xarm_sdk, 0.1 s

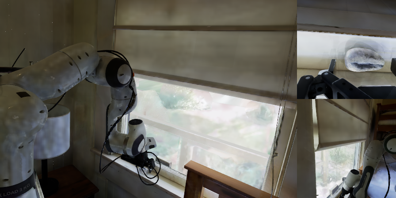R 630 204 -95, 33 12 -94, -37 93 -1, 88. Camera -21 -592 560, 61 76 -22, 79 -61 9
arm.set_servo_cartesian([630.3, 204.5, -95.2, -179.3, 20.6, -158.3])
arm.set_gripper_position(850)

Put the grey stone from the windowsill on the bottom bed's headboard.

arm.set_servo_cartesian([630.3, 206.0, -96.2, -180.0, 19.8, -159.4])
